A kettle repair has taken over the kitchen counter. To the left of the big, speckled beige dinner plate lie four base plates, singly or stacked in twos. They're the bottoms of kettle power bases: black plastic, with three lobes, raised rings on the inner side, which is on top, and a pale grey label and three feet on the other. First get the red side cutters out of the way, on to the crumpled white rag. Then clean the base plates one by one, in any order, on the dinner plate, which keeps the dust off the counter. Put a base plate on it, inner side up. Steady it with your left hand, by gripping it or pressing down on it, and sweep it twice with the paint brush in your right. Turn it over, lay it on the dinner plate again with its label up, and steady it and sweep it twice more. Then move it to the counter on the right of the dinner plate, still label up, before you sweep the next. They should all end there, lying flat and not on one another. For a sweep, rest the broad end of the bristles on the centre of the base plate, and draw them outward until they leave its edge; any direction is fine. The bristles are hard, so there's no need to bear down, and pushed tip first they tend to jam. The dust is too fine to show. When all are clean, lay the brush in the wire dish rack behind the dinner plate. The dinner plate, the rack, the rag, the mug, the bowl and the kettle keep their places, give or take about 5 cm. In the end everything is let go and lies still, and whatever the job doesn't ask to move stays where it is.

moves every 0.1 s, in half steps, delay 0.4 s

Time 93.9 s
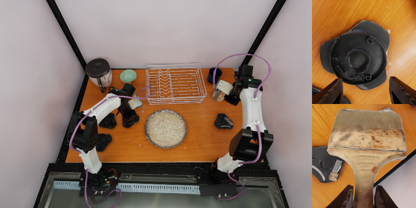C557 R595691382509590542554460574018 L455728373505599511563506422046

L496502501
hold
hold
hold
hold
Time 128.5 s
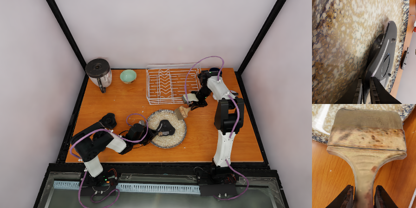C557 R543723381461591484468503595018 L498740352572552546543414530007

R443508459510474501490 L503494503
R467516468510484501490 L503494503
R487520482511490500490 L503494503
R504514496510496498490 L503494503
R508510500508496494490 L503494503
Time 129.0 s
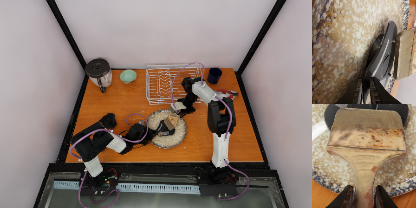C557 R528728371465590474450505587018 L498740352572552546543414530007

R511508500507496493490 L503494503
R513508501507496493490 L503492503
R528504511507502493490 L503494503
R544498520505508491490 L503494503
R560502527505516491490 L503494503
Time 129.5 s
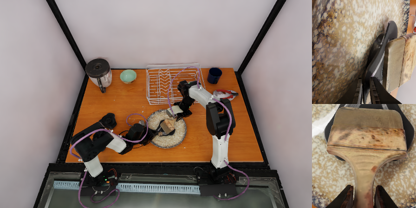C557 R524729369462589474448502585018 L498740352572552546543415530007

R571504530505520491490 L503494503
R576504531505522491490 L503494503
R578504528505520489490 L503494503
R584502531505520486490 L503494503
R585500529505522486490 L501494501
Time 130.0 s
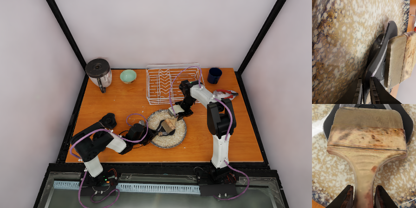C557 R528729371460589476451501587018 L498740352572552546543415530007

R557462522504514490490 L501494501
R531424516503506491490 L501496501
R486430497503492494490 L501496501
R451454475503482497490 L501496501
R430492446496474496490 L501496501
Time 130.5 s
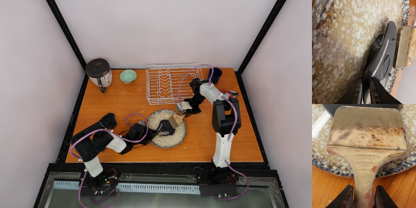C557 R541730376460590482463502593018 L498740352572552546543414530007

R440498447496478496490 L501496501
R447506454499480496490 L501496501
R451514459500482497490 L501496501
R463514470501486499490 L501496501
R477518481504492499490 L501496501
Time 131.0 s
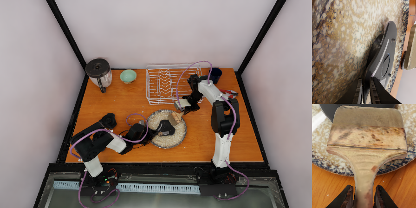C557 R532725375463591480454501589018 L498740352572552546543414529007

R493524490 L501496501
R504520496 L501496501
R508510500 L501496501
R511506503503502494490 L501496501
R513504501504502493490 L501496501
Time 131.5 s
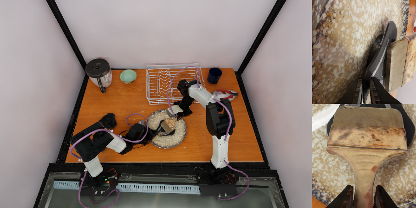C557 R525729369465590475446502584018 L498740352572552546543414529007

R530500512503506491490 L501496501
R546496522503512491490 L501496501
R559498529503518491490 L501496501
R570500531503522491490 L501496501
R573500531503522491490 L501496501
R574500530503522491490
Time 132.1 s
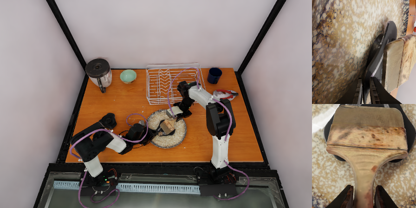C557 R525730369463589475446501584018 L498740352572552546543414529007

R580500530503522489490 L499504499
R581500528503522489490 L499504499
R571478524501522493490 L499504499
R560458521500520497490 L499504499
R556438523500518497490 L499504499
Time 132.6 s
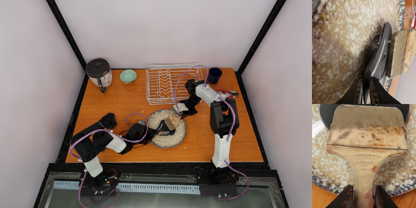C557 R536730374460590481458501591018 L499739352572550547542414528006

R554422524501520499490 L499504499
R537438513500514500490 L499504499
R523460497494508500490 L499504499
R508474489494504500490 L499504499
R503476491 L500504500
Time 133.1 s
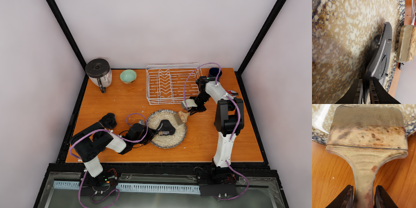C557 R548726381461591488470500595018 L499739352572550547542414528006

R501478496 L499504499
R501478496
R501480499 L500504500
R500484500
R500488500
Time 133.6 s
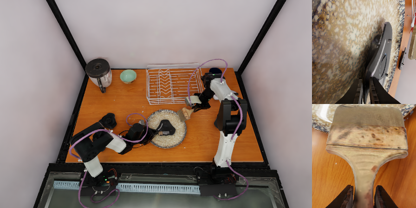C557 R552723381461591488473502596018 L499739352572550547542414528006

R500492500
R500492500
R499494501
R499496501
hold
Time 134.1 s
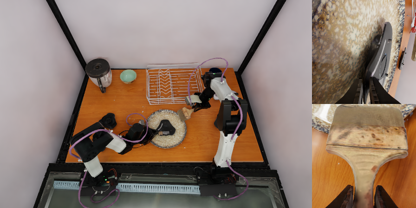C557 R552722381461591487474503596018 L499739352572550547542414529006

hold
hold
R510458490 L500502500500500500490
R519416480500502500490
R531396482508514494490 L504468504507500493495
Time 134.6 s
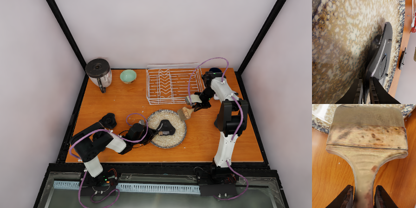C557 R552721381461591488474502597018 L499739352572551547542414529006

R541398484515526490490 L509434508514500486495
R542430488518536484490 L512392511522500477496
R542458499517542483490 L514354514531500468496
R541484509518544481490 L537344505530502465496
R541498520518546481490 L559352493529506467500
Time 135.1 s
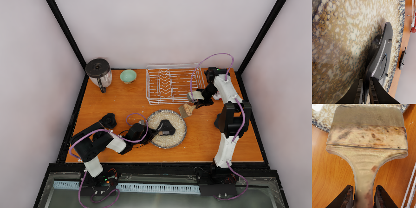C557 R554707380461592496479496598018 L499739352572550547542414528005

R544498529522548480490 L600392477521510476500
R546490536525550480490 L634416468512512481500
R546486539528550480490 L648434465508512486498
R546484539529550478490 L647456469503508489498
R546486542529550478490 L639466470500506492498
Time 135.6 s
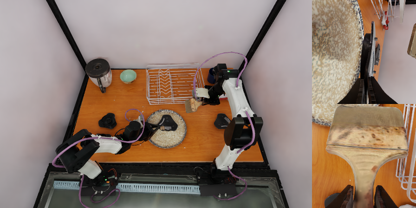C557 R561697378471595515502485599018 L505719352580535550531406516003

R548484543531550477490 L639466470500506492498
R535492539525538483490 L642460470500508492498
R520500534517524488490 L645458468498508490498
R512508531511514491490 L645460465498508490498
R508512530508508494490 L644464460497510492498
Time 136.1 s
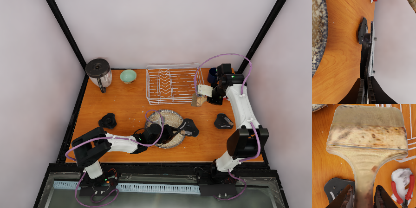C557 R569691380489593535527469591018 L534714342586533539532406511003

R505512527508504494490 L643468458498510493498
R503514525507502496490 L643468458497510494498
R502512524507502496490 L644478460497510497498
R500506520 L642492465494510503498
R500504514 L614518479493506510498
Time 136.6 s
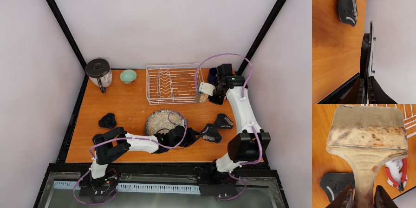C557 R571690382496591540534463587018 L562712334589534529533406509003

R500504508 L586540491493502516498
R500506503 L554546499492500517498
R500506500 L540536499493498513498
R500506500 L530514498494498506498
R500506497 L524494495
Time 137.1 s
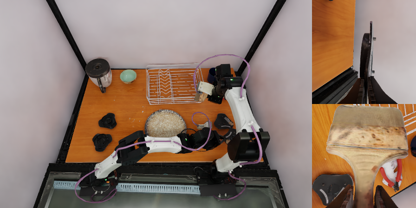C557 R571690385498590544534459585018 L588714329589539522538408509003

R500506497 L521478495500498494498
R500504497 L518470495500498492498
L518466495500498489498
L517466497501498487498
L518468495501498487498
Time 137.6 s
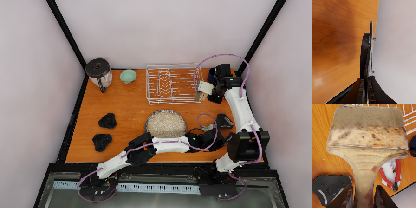C557 R571691385498590544534459585018 L591724330584550521549413512003

L520466497503498486498
L518466498503498486498
L517472497501500487498
L513480498501500490498
L508486500501498493498
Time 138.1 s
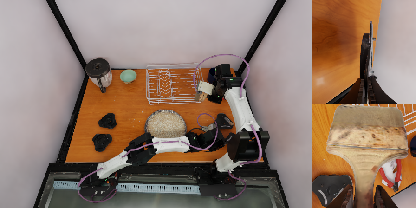C557 R571691385498590544534459585018 L591723330584551520549414513002

L503494503
hold
hold
L497504500
L497506500
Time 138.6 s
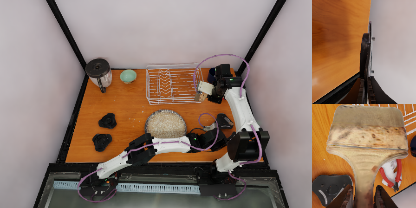C557 R571691385498590544534460585018 L594720329586546521544411513002

L497506500
L497506500
L497506500
L497506500
L497506500
L496536499499502507508
L496566499499502513500
L494566497499502513500
L494572497497502514500
L493562499497502511500
L491552497497502511500
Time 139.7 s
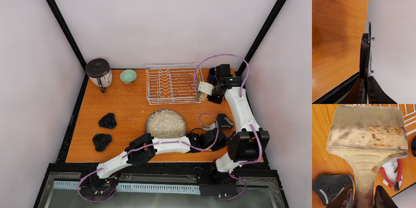C557 R571691385498590543534460585018 L594721330586546521544411513003

L491554497497502514500
L490562496496502516514
L487574496496502518509
L486574495496502521509
L487554496497502517500
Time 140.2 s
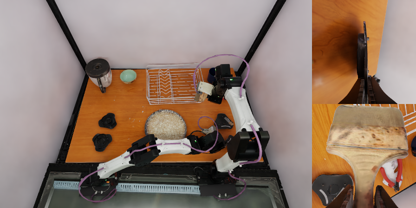C557 R571691385498590543534460585018 L593730330584550521548413514002

L491530497497502511505
L496516499497502509500
L499510499499502507500
L497510497499502507500
L486500495499502507500
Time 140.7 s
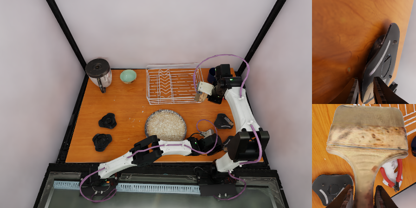C557 R571691385498590543534460585018 L591742329579558520556418515015

L476488493499502507500
L467478491499502507500
L457468490499502507500
L463468489499502507500
L476468493
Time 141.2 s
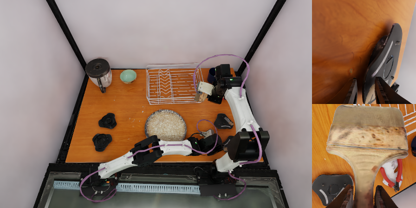C557 R571691385498590543534460585018 L591742329579558520556418515017

L487468496
L489466497
L489468497
L489468497
L490468496
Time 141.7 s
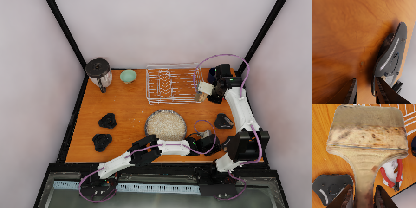C557 R571691385498590543534460585018 L588742328578560519558420516017

L494472497
L499484499
hold
L497514497
L497516497
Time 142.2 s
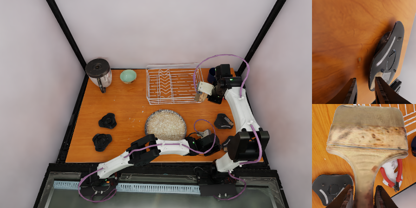C557 R571691385498590543534460585018 L586738328577560519558420516017

L499514499
L500512500
L501508499
L501508499
L500508500
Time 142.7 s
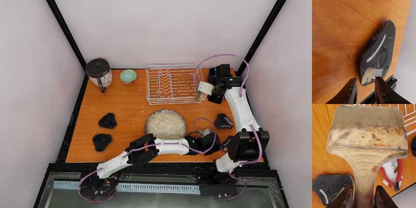C557 R571691385498590543534460585018 L586737328578560519558420515017

L500508500
L500508500
L499462499
L496414499
L473378499500498503500
L458332504501498499500
L422322509504494499500
L391344512504494504500
L360406513502492516500
L349454521502490524500
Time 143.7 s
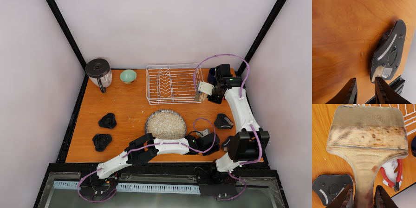C557 R571691385498590543534460585018 L582733327573566518564425517017

L342486526501488528507
L342492526502488530507
L343486524503488525510
L343484524505488524506
L341488524506486525509
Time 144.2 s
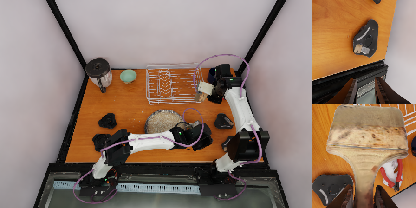C557 R571691385498590543534460585018 L559712327569569520567428517020

L339492526506486525505
L338498524506486528509
L336502523505488530506
L336504523505488530509
L336508520503488531506
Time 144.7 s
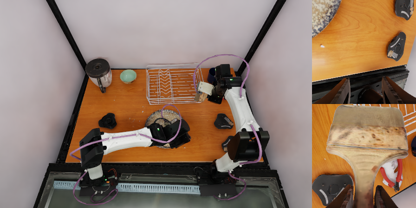C557 R571691385498590543534460585018 L531709329558578523576438521034

L333510517503490534500
L332512516503490534500
L329512513502490535500
L328514512502490535500
L330514509501492537500
